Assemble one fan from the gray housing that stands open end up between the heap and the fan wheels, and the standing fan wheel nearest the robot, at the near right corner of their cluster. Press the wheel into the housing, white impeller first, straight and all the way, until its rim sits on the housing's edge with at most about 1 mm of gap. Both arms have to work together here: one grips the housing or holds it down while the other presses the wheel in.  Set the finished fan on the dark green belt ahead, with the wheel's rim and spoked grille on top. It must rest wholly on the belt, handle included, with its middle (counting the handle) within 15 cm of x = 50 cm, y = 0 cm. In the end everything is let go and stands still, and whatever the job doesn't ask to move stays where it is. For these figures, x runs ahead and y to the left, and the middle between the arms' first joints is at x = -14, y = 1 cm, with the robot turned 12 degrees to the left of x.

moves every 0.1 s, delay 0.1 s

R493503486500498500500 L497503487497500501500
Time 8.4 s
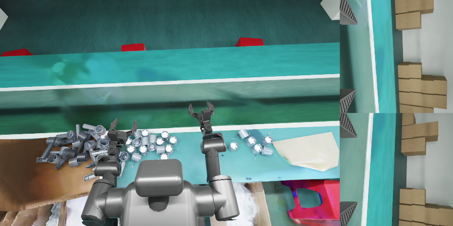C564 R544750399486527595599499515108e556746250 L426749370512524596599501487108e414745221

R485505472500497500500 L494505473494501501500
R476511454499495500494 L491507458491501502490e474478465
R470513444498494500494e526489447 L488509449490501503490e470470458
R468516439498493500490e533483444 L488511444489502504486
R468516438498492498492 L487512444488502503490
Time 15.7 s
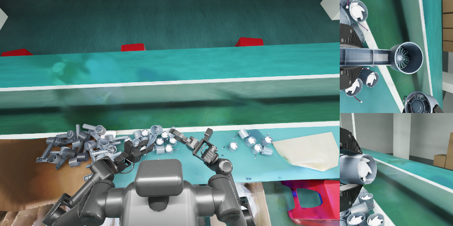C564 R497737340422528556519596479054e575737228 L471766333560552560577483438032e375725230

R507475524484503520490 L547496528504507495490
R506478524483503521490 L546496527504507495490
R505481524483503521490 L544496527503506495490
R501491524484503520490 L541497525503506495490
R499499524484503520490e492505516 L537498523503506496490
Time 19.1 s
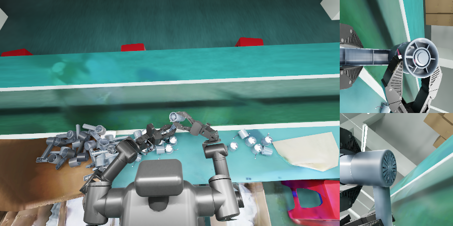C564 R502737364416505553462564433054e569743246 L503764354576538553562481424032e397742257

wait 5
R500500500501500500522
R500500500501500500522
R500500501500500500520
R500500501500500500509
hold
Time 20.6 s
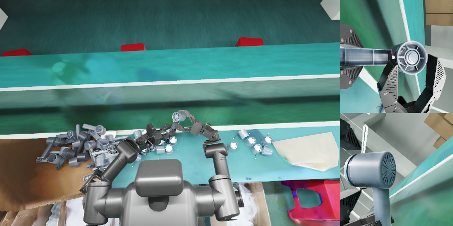C564 R503736363415504553462565434080e570743247 L503764355576538553562481424032e397742258

R520507496506499493527 L501502504497500503490
R519511501511498489512 L501504507495500505490
R519516511515498485500 L502501512495500506490
R516517516517497482500 L501503514495500507490
R515517518518496481500 L501503515494500507490
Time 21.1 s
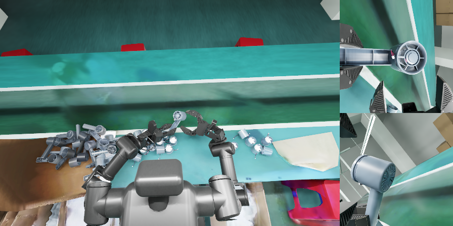C564 R512743365415511551481584449108e576740252 L504767358572549549564480425032e400742265

R515516518518496482500e508494529 L501503515494501508490
R515516518518496482500e506494527 L501503515494501508490
R515515519518497483500 L501503515494500508490
R516514519519497483500 L502504513494500507490
R516515518519496482500 L502504514494501507490
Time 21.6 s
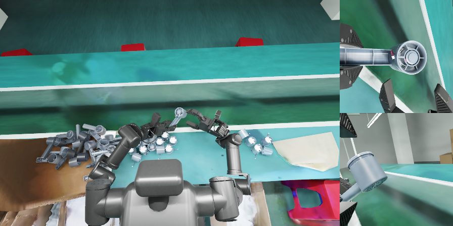C564 R517751373416520550510597478108e579737263 L504769363566563542565480427032e406740277

R515512516516497484500 L501504512494501507490
R512509515514497486500 L501503511495500506490
R508507510511498489500 L501503508497500505490
R506504507508498493500 L501502505497500504490e501489516
R502503503504499497500 L501501502e497492511
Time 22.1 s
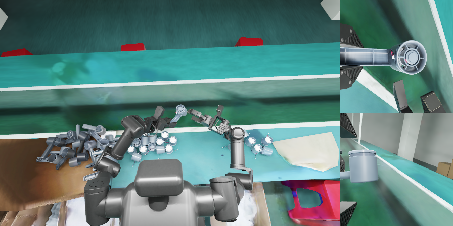C564 R523758380419527552534594504108e582734269 L504771368559572535567480428032e412735287

L498501503
L499502501
hold
hold
hold
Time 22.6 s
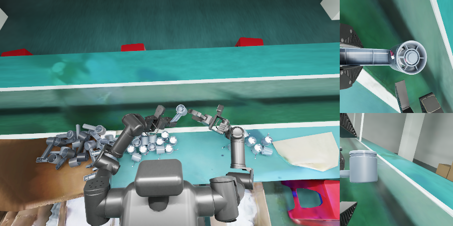C564 R524758381419527552535593507108e582734270 L504772369558574534567480429032e412734290

hold
hold
R491502506500500500495
R482505512500500500495
R476505515500499501487
R475505516500499501489
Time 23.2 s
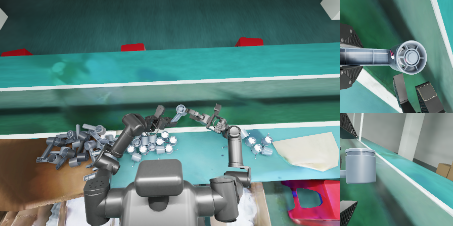C564 R518761384419527552535593506103e579734272 L504772369558574534567480429032e412733290

R480503514500500500486
R484502511500500500490
R492502507500500500492
R495500504500500501495
R499499502500500500460
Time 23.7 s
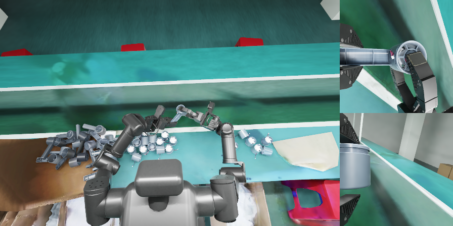C564 R511762388419527552535594506088e575735277 L504772369558574534567480429032e412733290

R499499501500500500460
R500499501500500500460
R500500501500500500460
R500499500500500500460
R500499500500500500460
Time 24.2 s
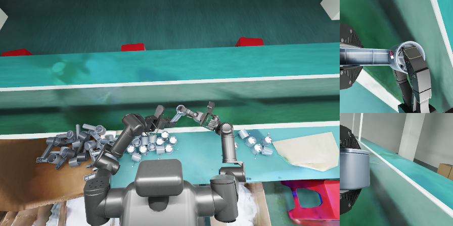C564 R511762388419527552535593506060e575735277 L504772369558574535568480429032e412733290

R500499500500500500460
hold
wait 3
R500500500500500500518
R500500500500500500518
R500500500500500500516
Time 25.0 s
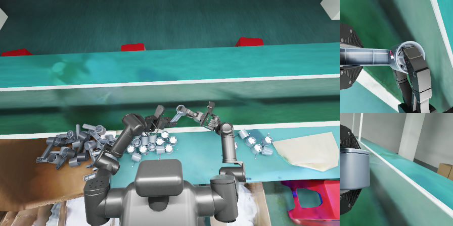C564 R511762388419527552535593506066e575735277 L504771369558574534567480429032e412733290

R500501500500500500508 L498501501
L498501501
L498501501
hold
hold
R510497493500500500531 L499501502
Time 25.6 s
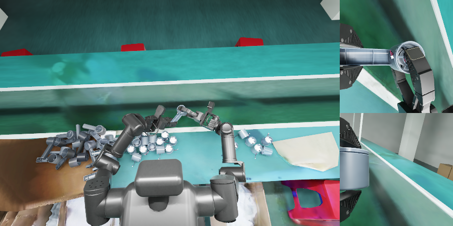C564 R511762388419527552535594506077e576735276 L504771369559574534567480429032e413733291

R520493487500500500531 L499501504500500501490
R534490480500500499525 L498502514500500506490
R540488475500500499511 L497503521499499510490
R541486476 L497511528498499512490e515471534
R537484477 L496522532497499514490e518465536
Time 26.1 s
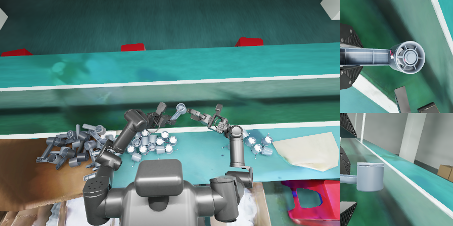C564 R525756379418526551534594507108e584733270 L503774376549581533570486430032e418727298

R530484481 L492533534498499517490
R526485484 L496536530498499516490
R519489488 L497536520498499512490
R514492492 L496534513499499508490
R507497496 L497527506499499504490
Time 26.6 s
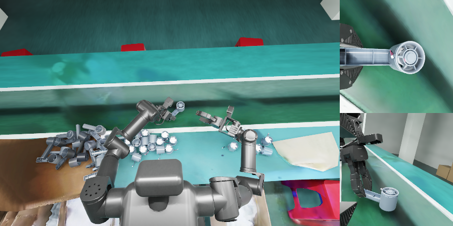C564 R536749373418527551535594507108e591730264 L500790388530590530573499431032e429715309

R503499498 L499520501e504496502
L500510501e499496503
L496506503
L496503503
L497503501
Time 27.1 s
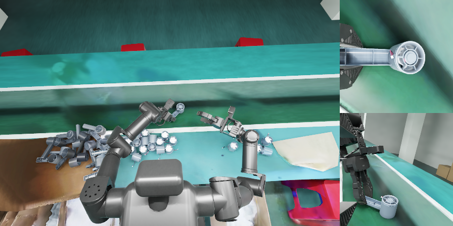C564 R537748372419527551535593507108e592729263 L501797389528591529573499431032e432714310

L497502501
L497502501
L497502500
L497502500
L497502501
L498502500
L498502500500500500516
L498502500500500500516
L498502500500500500514
L502499500500501500506
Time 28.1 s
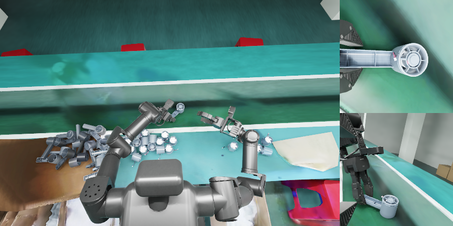C564 R537748372419527551535593506108e592729263 L499798389528591530573500432045e432714310

L502498500
L502498500
L503498499
hold
L499493497500500500513
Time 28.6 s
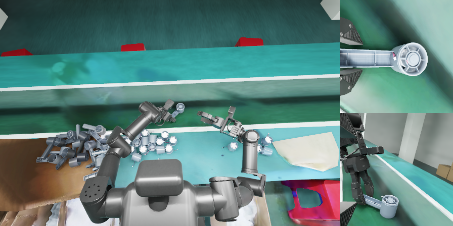C564 R537748372419527551535593506108e592729263 L499798389528591530573500431047e431714310

L496486495500500500513
L491476494500500499520
L489469492500500499514
L489465491501500500515
L490465490501500500509
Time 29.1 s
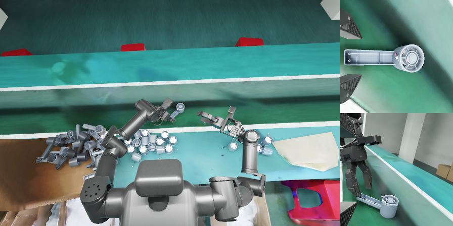C564 R537748372419527551535593506108e592729263 L496786385528592529572500431070e424714310

L492471492500500499506e482492504
L492477495e483489505
L490485500
L495490498
L497494500
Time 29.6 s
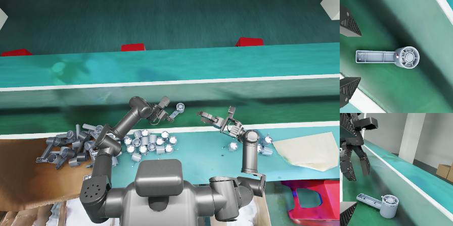C564 R537748372419527551535593506108e592729263 L493776381529591529572500431075e418712310

L498498500e495495502
L498500500e495495502
L496501503
L497501502
L498500501
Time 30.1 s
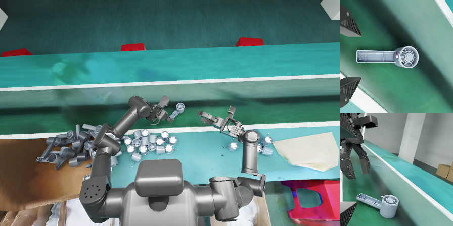C564 R537748372419527551535593506108e592729263 L493775381529591529572500431076e417710311

hold
hold
hold
hold
hold
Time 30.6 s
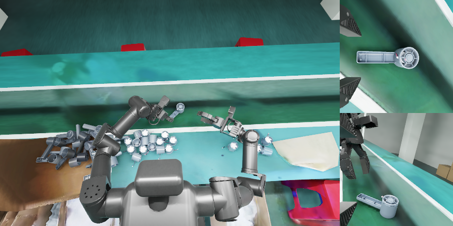C564 R537748372419527551535593506108e592729263 L493775381528591529572500431075e417710311

hold
hold
hold
hold
hold
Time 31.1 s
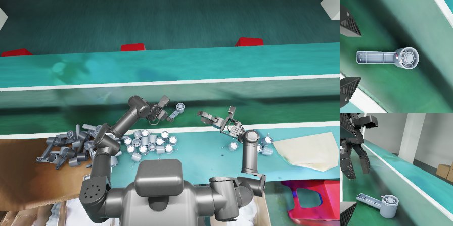C564 R537748372419527551535593506108e592729263 L493775381528591529573500431075e417710311

hold
hold
hold
hold
hold
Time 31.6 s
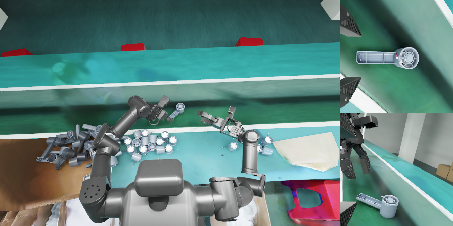C564 R537748372419527551535593506108e592729263 L493775381528591529573500431075e417710311

done
